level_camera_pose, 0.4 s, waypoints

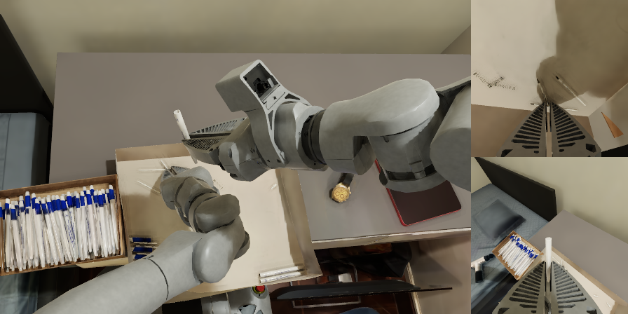R 21 559 244, -52 80 29, 63 14 76, 8. L -14 864 297, -27 80 54, -89 0 -45, 6. Camera 881, 14 92 37, 99 -15 0
R505640311448580529563514576008 L496716324473580554411500455006

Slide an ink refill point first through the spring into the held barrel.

R505640311448580529563514576005 L496716324473580554411500455000
